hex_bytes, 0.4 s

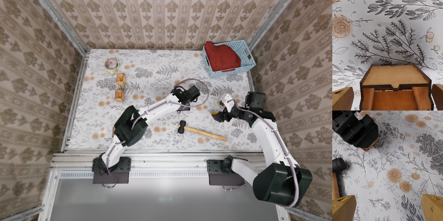R 265 708 261, -62 66 43, 59 2 81, 65. L 70 801 309, -2 95 30, 100 0 7, 81. Camera 850, 1 94 33, 100 -1 0

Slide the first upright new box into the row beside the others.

8008008008008008004E381F8017B37F57FE7FE783
